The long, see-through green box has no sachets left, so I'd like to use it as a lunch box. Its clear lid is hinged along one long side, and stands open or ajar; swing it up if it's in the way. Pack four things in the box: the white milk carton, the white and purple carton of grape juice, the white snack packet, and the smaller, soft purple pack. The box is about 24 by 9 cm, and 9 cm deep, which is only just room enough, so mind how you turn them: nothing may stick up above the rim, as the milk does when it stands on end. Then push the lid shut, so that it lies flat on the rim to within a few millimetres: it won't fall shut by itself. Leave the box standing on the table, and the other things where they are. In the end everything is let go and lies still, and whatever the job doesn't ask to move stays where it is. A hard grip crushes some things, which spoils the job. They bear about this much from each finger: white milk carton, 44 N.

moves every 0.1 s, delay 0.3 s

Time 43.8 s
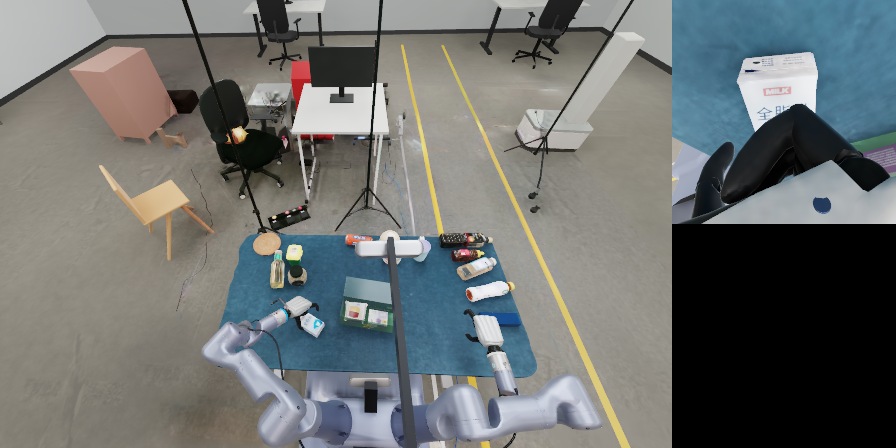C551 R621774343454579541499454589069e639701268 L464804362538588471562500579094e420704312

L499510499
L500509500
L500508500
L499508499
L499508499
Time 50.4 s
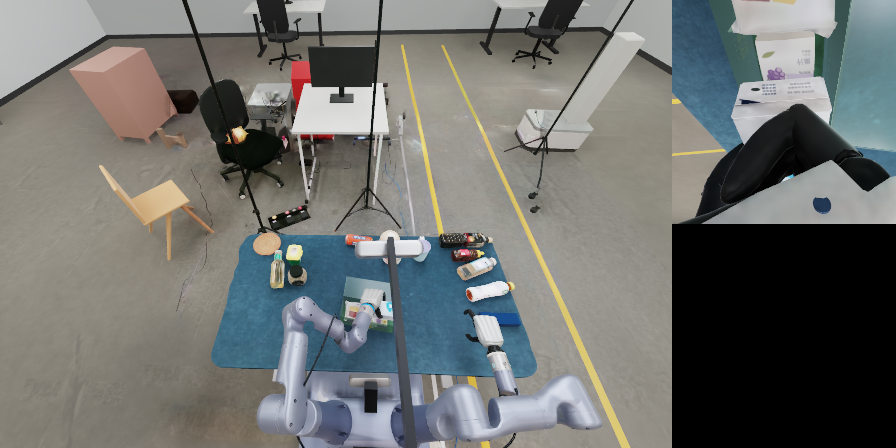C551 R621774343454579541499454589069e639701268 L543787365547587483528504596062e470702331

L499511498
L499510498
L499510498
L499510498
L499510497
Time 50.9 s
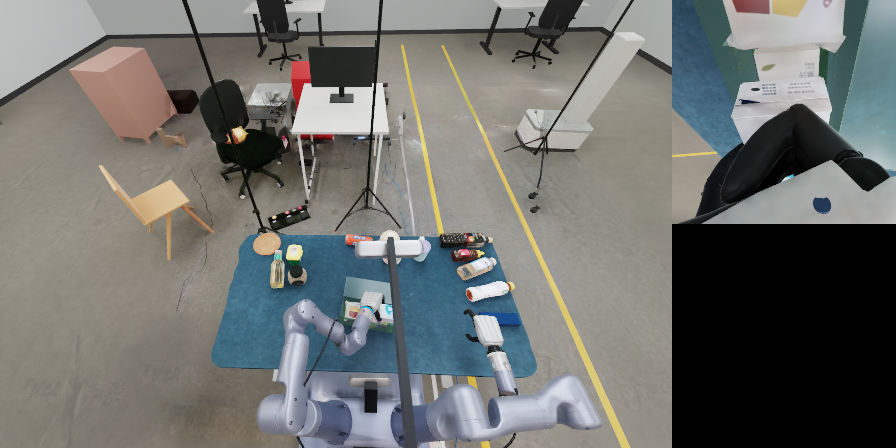C551 R621774343454579541499454589069e639701268 L543792365547587483528504596062e471707331

L499507498
L499505498499500500518
L499503498499500500518
L499503498499500500514
L499503498499500500505
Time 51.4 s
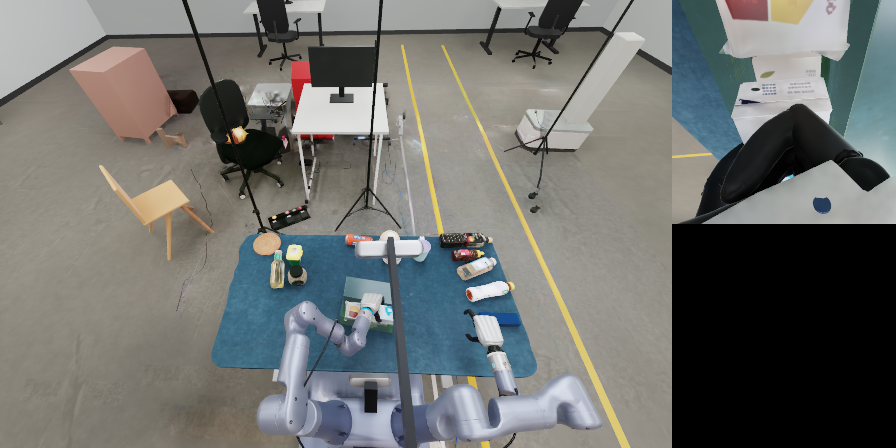C551 R621774343454579541499454589069e639701268 L543795365547587483528504596062e471709330

L499503497
L499503498
L499502498
L499502498
hold
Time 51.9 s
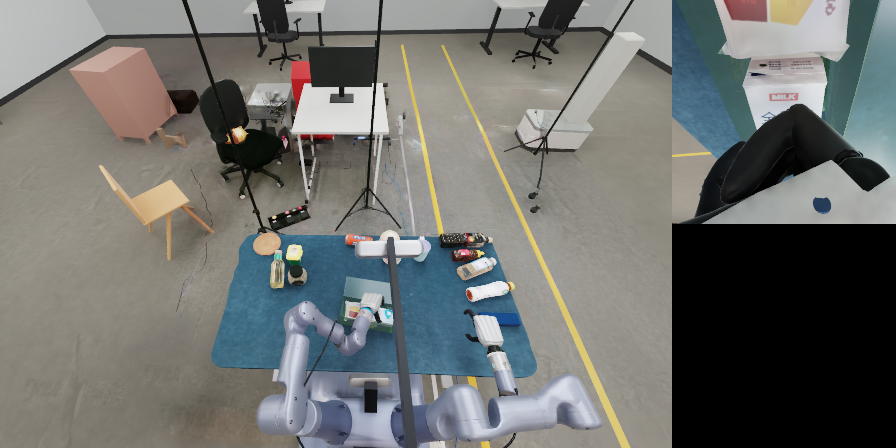C551 R621774343454579541499454589069e639701268 L543795365547587482528504596068e471708330

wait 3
L500497500
L500493500
L498484505501500500483
L496477510501500500483
L489477519495495499493
L485479525489489498500
L483479531489488497500
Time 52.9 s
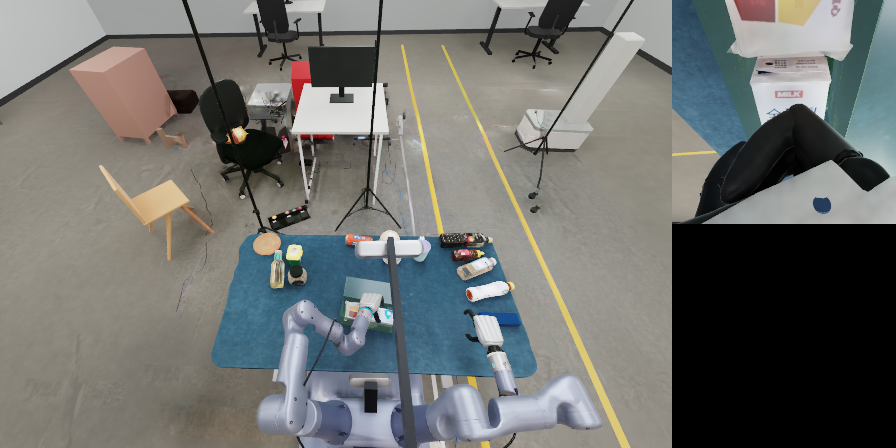C551 R621774343454579541499454589069e639701268 L541791365546587482528505596057e469704331

L484480531490490497500
L481482531491490497500
L482482532493490496500
L482483531494490495500
L480484531494490495500
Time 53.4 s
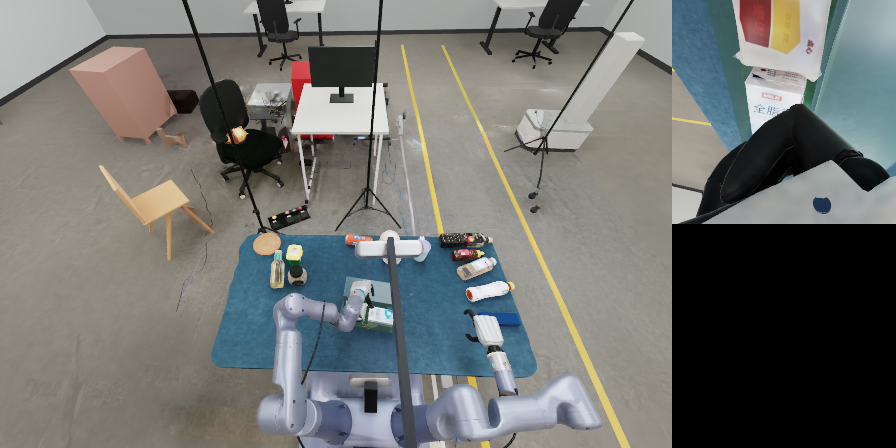C551 R621774343454579541499454589070e639701268 L532784378552581473511525596057e463693331

L479484531494490495500
L479483531494490494500
L478486531494490492500
L477488532495489490500
L478498529495490488500
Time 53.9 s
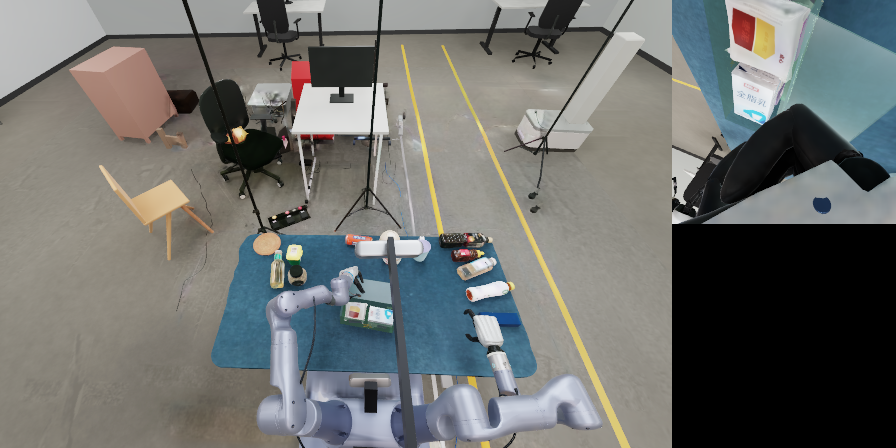C551 R621774343454579541499454589070e639701268 L521778391561574471498538593057e459691330

L480506525495491487500
L485515519495492488500
L491519513497493490500
L494518509498495492500
L496510505499498496500
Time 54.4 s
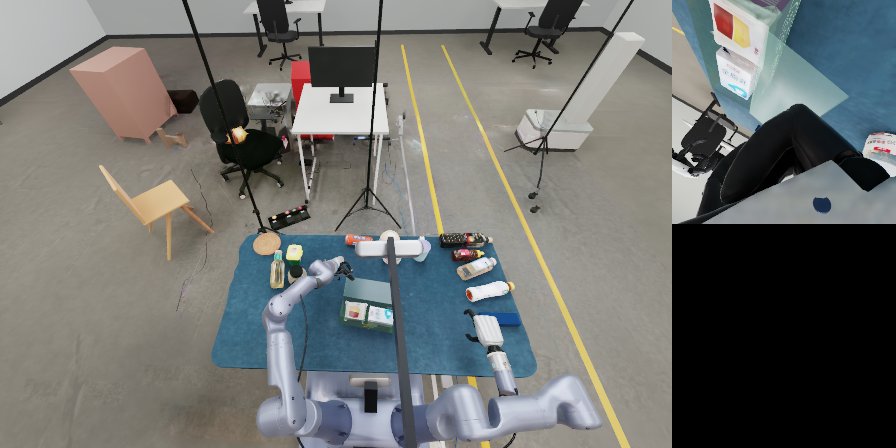C551 R621774343454579541499454589070e639701268 L511779404577558474493547588057e454700330

L498507505499498497500
L500509503
L499510502499498498500
L499508502
L499506503
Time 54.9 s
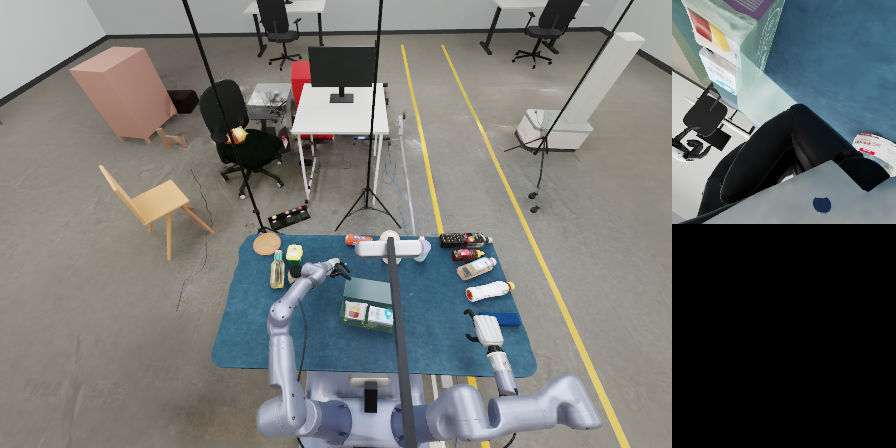C551 R621774343454579541499454589070e639701268 L509786406582552476493550586057e454709329

L499506502500499498500
L500506502
L499506502
L500503502
hold
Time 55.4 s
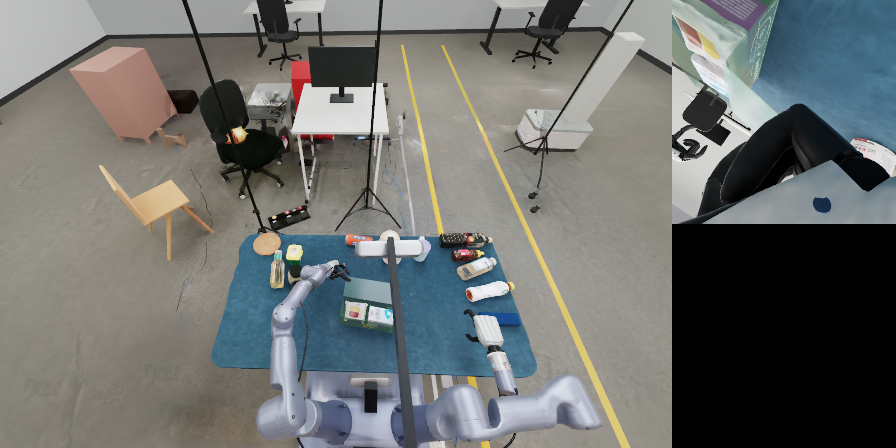C551 R621774343454579541499454589070e639701268 L509790407584550477493551586057e456713329

L501498501
L501498501
L500498501
L500499502
hold
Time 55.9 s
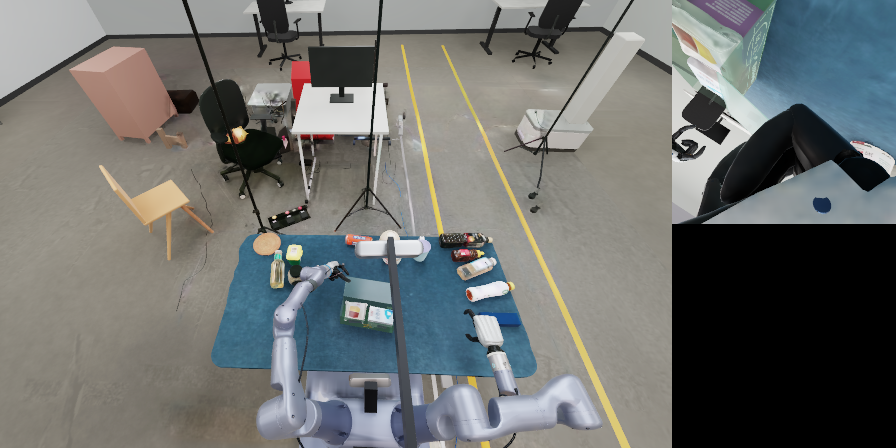C551 R621774343454579541499454589070e639701268 L509792407584550477493551585057e456714329

hold
hold
hold
L502504495
L504507491
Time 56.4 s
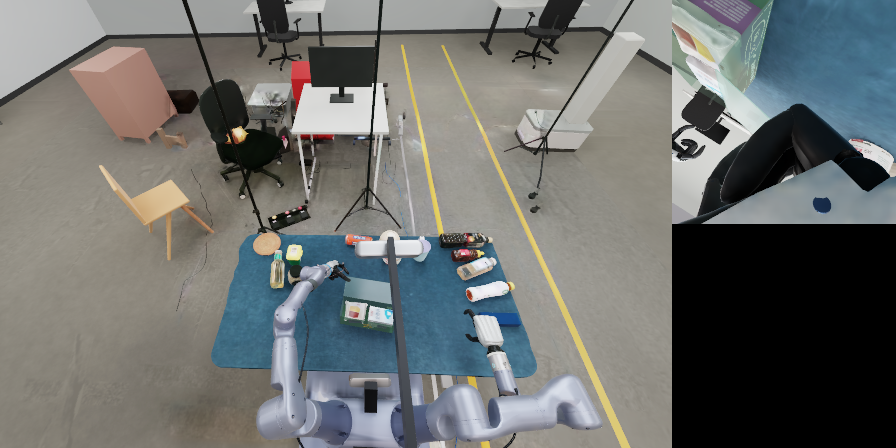C551 R621774343454579541499454589070e639701268 L509791407584550477493551586057e455714329

L499505484
L495501480
L494498483501502502500
L497496489501503502500
L499487494501503502500
L499480495501502503500
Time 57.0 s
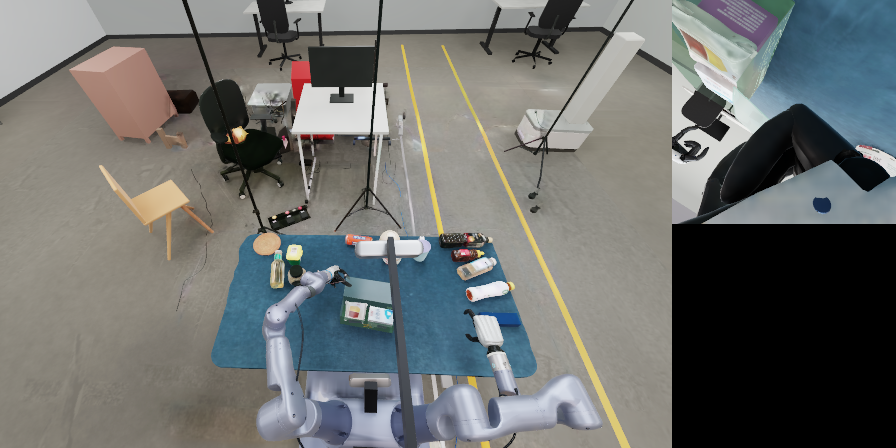C551 R621774343454579541499454589070e639701268 L509793400584549478493552585057e449710328

L499473491502503505500
L499470486503505507500
L498472479503506508500
L497475474503506508500
L496482469502507508500
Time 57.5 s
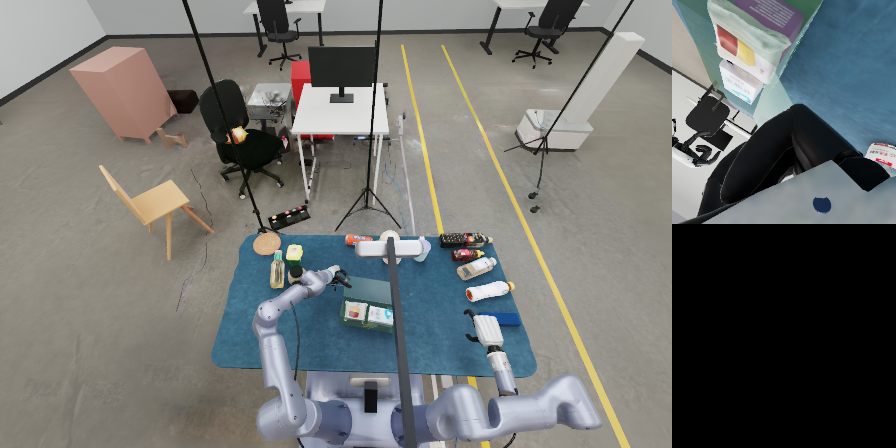C551 R621774343454579541499454589070e639701268 L509782395580554475494549587057e444700327

L495487467502506508500
L494494465503505508500
L494499464503506508500
L495506464502506508500
L494511466502505508500
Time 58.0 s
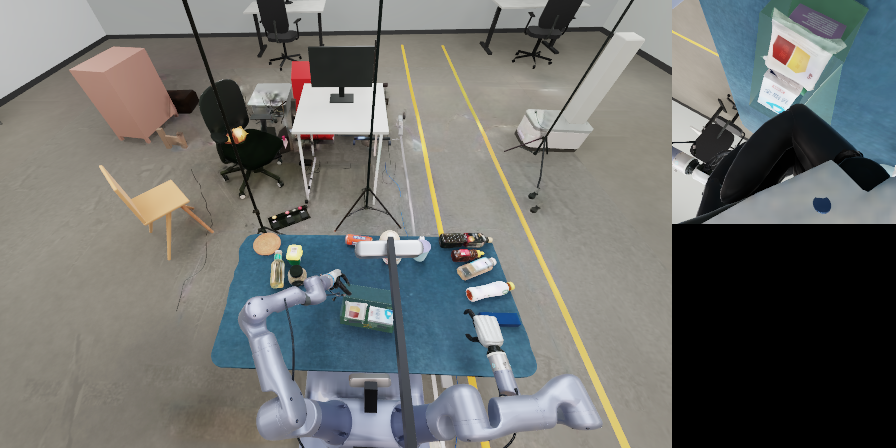C551 R621774343454579541499454589070e639701268 L508773380571565472495544590057e440687324

L494519468502505508500
L495523472502505508500
L497517482501504505500
L498516487501503504500
L498518490501502504500
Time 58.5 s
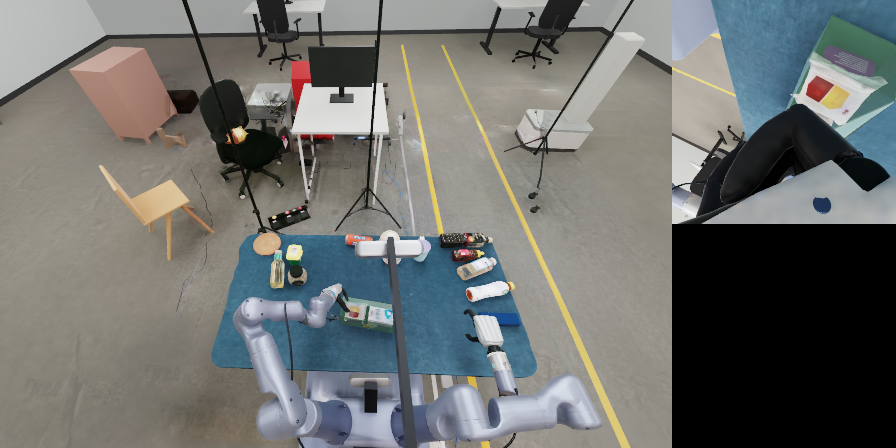C551 R621774343454579541499454589070e639701268 L506780364559575469498540592056e439685323

L498521488500502505500
L498512494501501503500
L499510496501502502500
L499511497
L499512497500500502500
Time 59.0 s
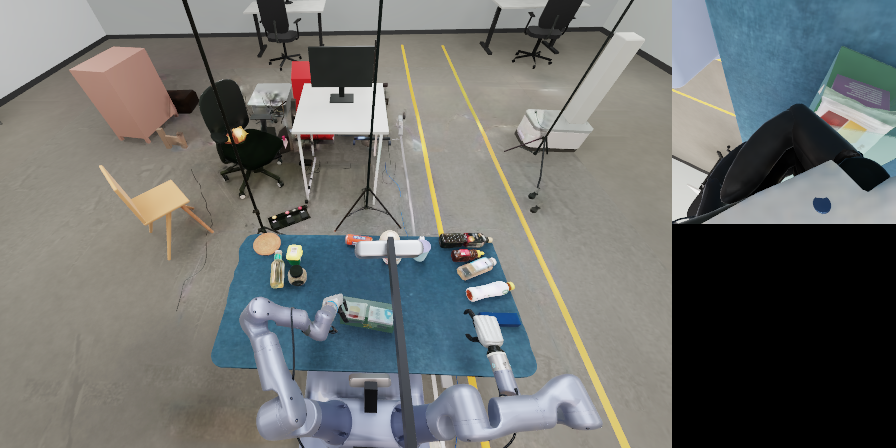C551 R621774343454579541499454589070e639701268 L505787359553579469499538593056e442691326

L498509499
L499506500500501501500
L499506500
L499507500500500502500
L499508500
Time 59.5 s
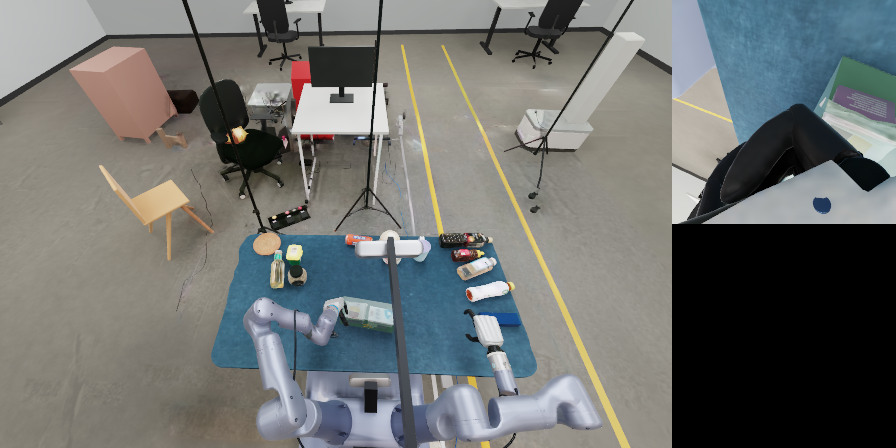C551 R621774343454579541499454589070e639701268 L506791358551580468500537593056e443695327

L499506501
L499504500
L499504499
L499503499
L498503499
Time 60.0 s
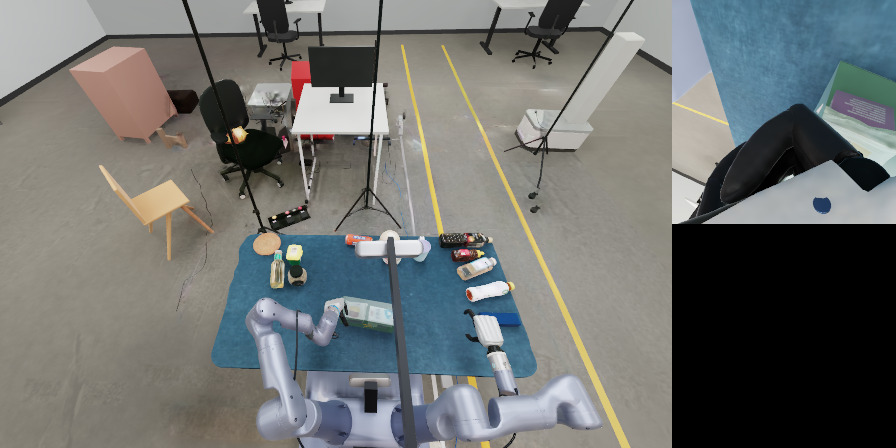C551 R621774343454579541499454589070e639701268 L506793358550581469499536593055e444695327

L498503498
L499503498
L499503498
L498503498
L498503498
L499503498
L499503498
L498503498
L498503498
L499495498
L499487498
L492483499501501500540
L486481501502501500540
L474486499501500501525
L468489498501501500511
L464492497501500500506
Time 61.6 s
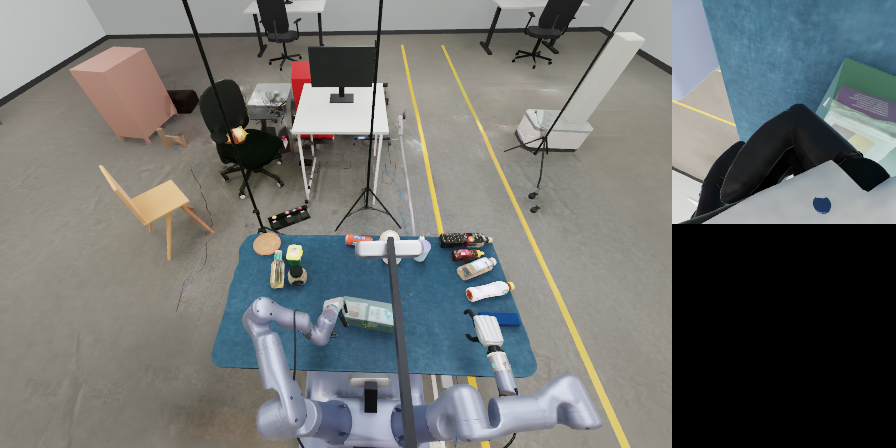C551 R621774343454579541499454589070e639701268 L503788357549581468500537593086e440691325

L463493496
L463493495
L462493496
L477496498
L480496498
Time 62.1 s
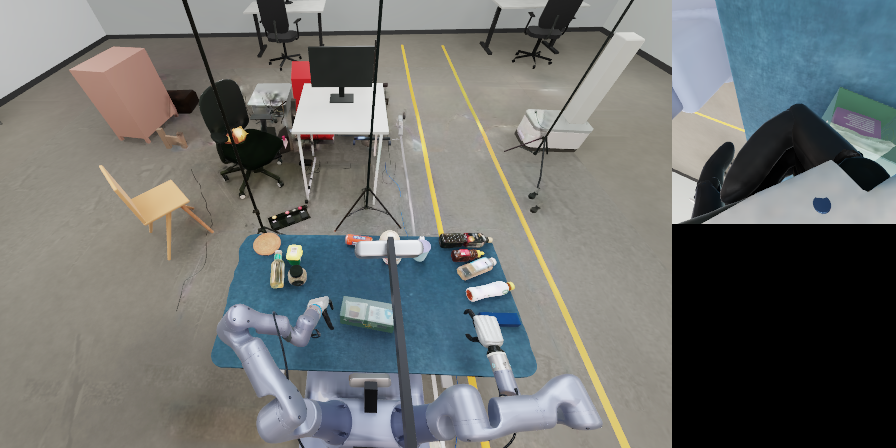C551 R621774343454579541499454589070e639701268 L486783355550581469500536593094e428684316

L480494497501500501500
L475494498
L486497498
L488498499
L488498499
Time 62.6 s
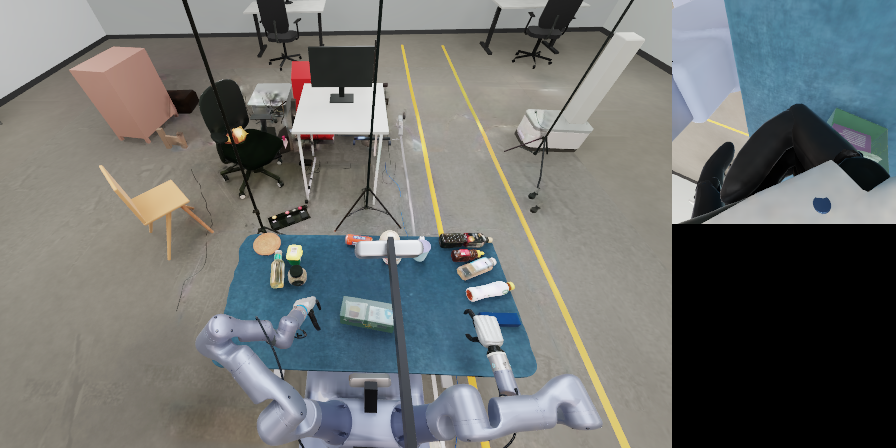C551 R621774343454579541499454589070e639701268 L475781354549582470500535594094e421678307

L487498499
L489498500501499501500
L490498500
L491498500
L492498500
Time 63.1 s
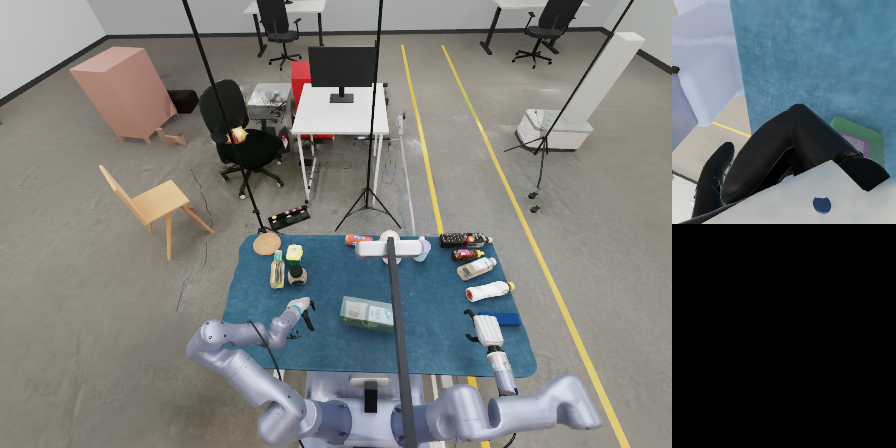C551 R621774343454579541499454589070e639701268 L470780354549582470499535594094e419676303

L491498500500499501500
L493499501
L496500501
L498500501
L498500500
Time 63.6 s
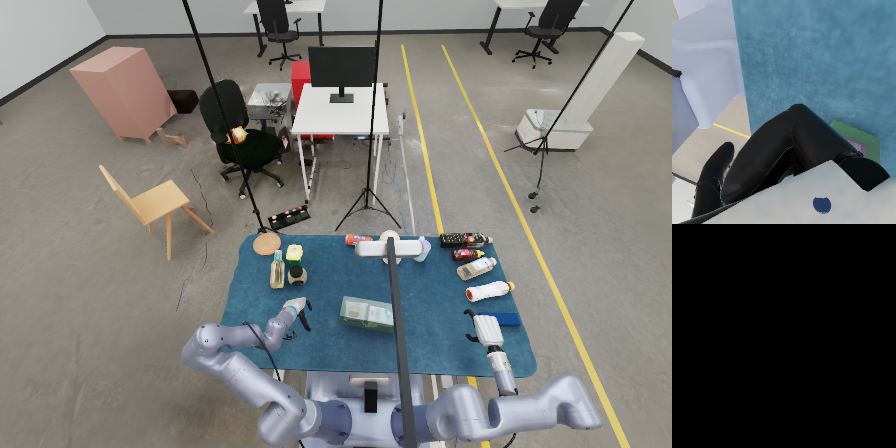C551 R621774343454579541499454589070e639701268 L467779353549582471498535594094e418674301

L498500500
L498500501
hold
hold
hold
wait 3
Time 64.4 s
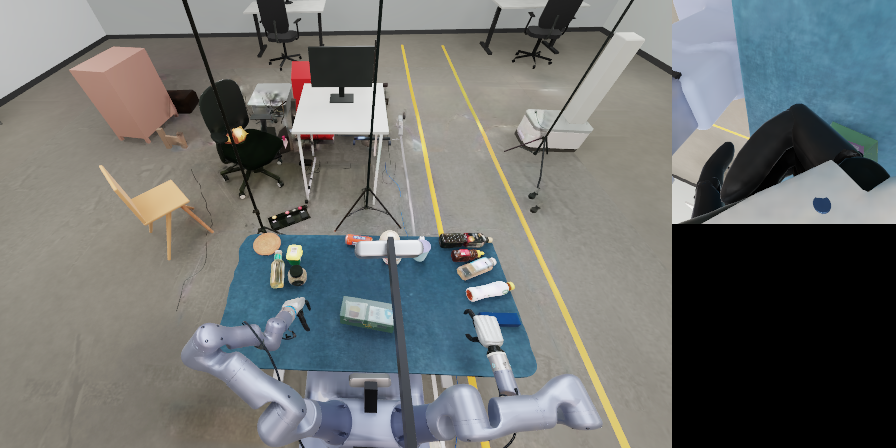C551 R621774343454579541499454589070e639701268 L466779353549582471498534594094e418674301

hold
hold
hold
hold
hold
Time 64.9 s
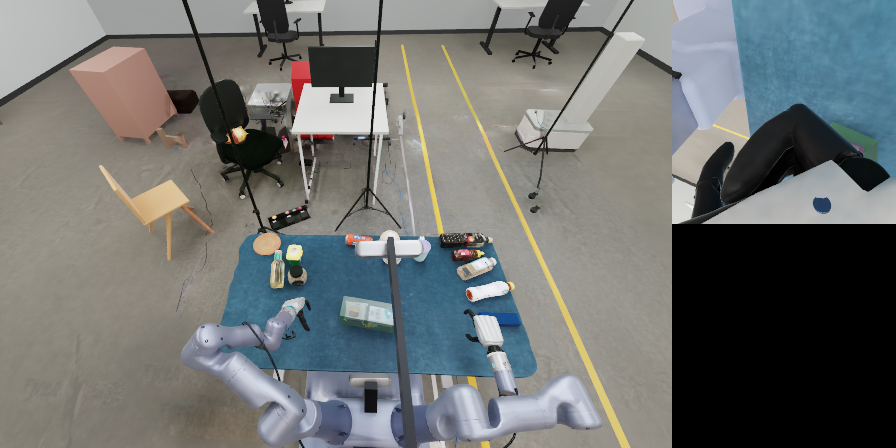C551 R621774343454579541499454589070e639701268 L466779353549582471498534594094e418674301

hold
hold
hold
hold
hold
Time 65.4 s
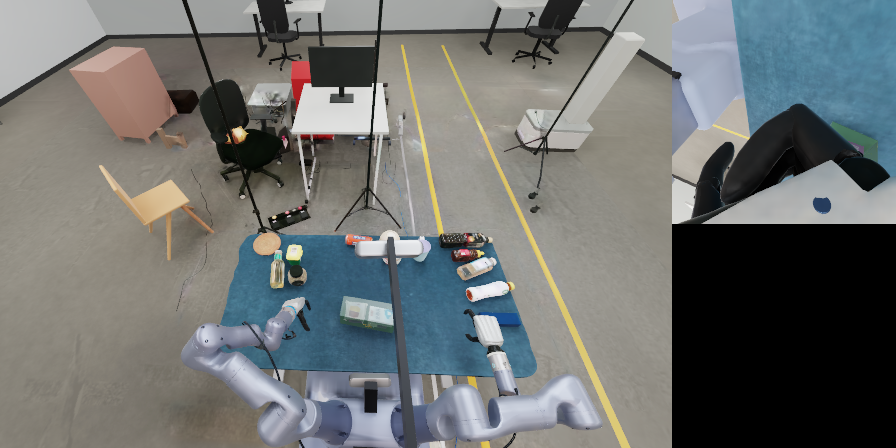C551 R621774343454579541499454589070e639701268 L466779353549582471498534594094e418674301

done
